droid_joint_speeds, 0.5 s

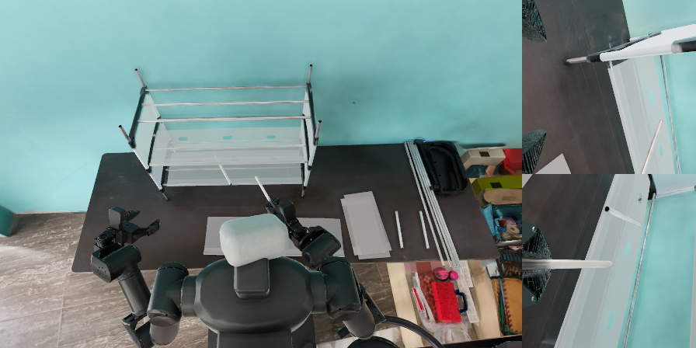R joints 13 -24 18 -145 -24 53 -10, 423 -63 155, 80 40 -44, 44 -90 0, 11. L joints 13 16 45 -132 -17 54 -81, 372 435 175, 73 -34 -59, -41 -91 2, 92. Camera -129 -34 1360, 50 0 -87, -3 -100 -2

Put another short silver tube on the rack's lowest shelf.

[-0.79, 0.60, 0.35, 0.71, 0.09, 0.35, -0.19, 1.00, 0.00, 0.00, 0.00, 0.00, 0.00, 0.00, 0.00, 0.00]
